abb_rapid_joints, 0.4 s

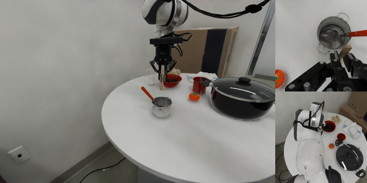R joints 11 51 -16 -64 23 94 25, 674 62 160, -33 21 -92, 54 84 0, 12. Camera 161 398 412, 83 -32 -46, -39 -92 -6
MoveAbsJ [10.8,51.4,-16.5,-64.4,23.0,93.7,25.5], vmax, fine, tool0;
g_MoveTo 11.6;

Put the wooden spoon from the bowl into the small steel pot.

MoveAbsJ [17.7,38.4,-17.3,-87.6,23.3,105.5,28.0], vmax, fine, tool0;
g_MoveTo 0.5;
